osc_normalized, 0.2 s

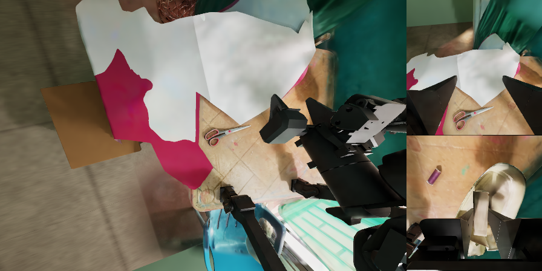R 327 -275 178, 8 -9 -99, 71 -70 13, 22. L 354 195 299, 79 -2 -61, -1 -100 2, 86. Camera 298 445 515, -7 -25 -97, 2 -97 25

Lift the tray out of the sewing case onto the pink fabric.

[0.134, 0.202, -0.044, -0.003, 0.001, -0.002, 1.00, 0.000, 0.000, 0.000, 0.000, 0.000, 0.000, -1.00]
